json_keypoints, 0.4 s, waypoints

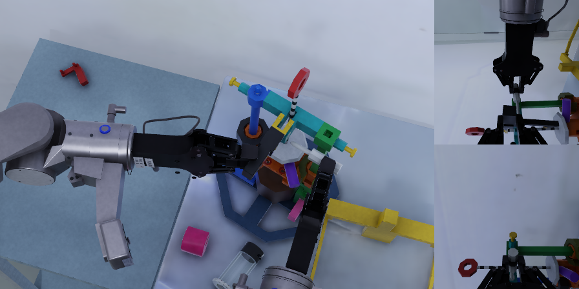R 443 -66 245, 100 -3 0, 0 -1 -100, 13. L 425 29 264, 22 -98 -1, -1 1 -100, 18. Camera 104 -29 1031, 39 12 -91, 29 -96 0
{"right": {"points": [323.0, -61.8, 245.5, 442.9, -65.6, 261.8, 442.9, -66.1, 228.9]}, "left": {"points": [398.6, 146.2, 265.2, 424.4, 29.2, 244.9, 424.8, 28.9, 282.9]}}

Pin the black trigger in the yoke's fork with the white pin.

{"right": {"points": [327.6, -62.0, 244.2, 447.4, -67.7, 254.4, 447.4, -67.8, 234.4]}, "left": {"points": [398.6, 146.3, 265.0, 424.6, 29.3, 253.7, 424.8, 29.1, 273.7]}}
